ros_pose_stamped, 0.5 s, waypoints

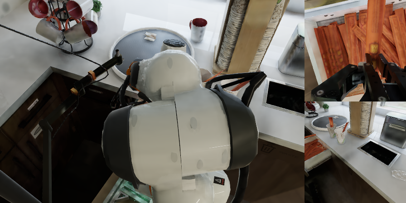R 269 189 59, -14 2 -99, 12 99 0, 17. Camera -232 -59 855, 54 32 -78, 49 -87 -1
pose: {position: {x: 0.2692, y: 0.1893, z: 0.0595}, orientation: {x: -0.061, y: -0.996, z: -0.005, w: 0.071}}
gripper: {position: 0.0169}

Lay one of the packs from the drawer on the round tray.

pose: {position: {x: 0.4648, y: 0.2868, z: 0.0730}, orientation: {x: -0.060, y: -0.996, z: -0.001, w: 0.067}}
gripper: {position: 0.0001}
